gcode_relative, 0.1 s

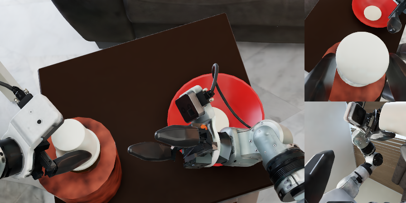R 258 7 937, 13 84 53, 19 50 -85, 78. L 298 114 936, 28 -64 -71, -91 -42 1, 55. Camera 4 1 1607, 43 -2 -90, -27 -96 -10

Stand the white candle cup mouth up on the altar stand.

T1 G91 G1 X0.3 Y-0.3 Z0.0
T2 G91 G1 X-0.1 Y0.1 Z4.2 A-0.1 B0.2 C-0.2 S14.2
